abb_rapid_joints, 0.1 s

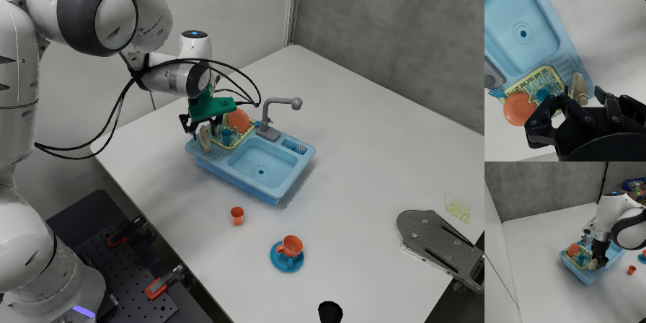R joints 7 31 13 -119 -13 147 -40, 541 203 163, -2 0 -100, -94 33 2, 59. Camera 98 -436 878, 47 48 -74, 72 -69 1
MoveAbsJ [6.6,30.6,13.2,-119.5,-12.8,146.9,-40.2], vmax, fine, tool0;
g_MoveTo 59.0;

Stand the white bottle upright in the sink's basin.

MoveAbsJ [7.1,30.9,12.5,-119.8,-13.3,148.7,-39.0], vmax, fine, tool0;
g_MoveTo 58.5;
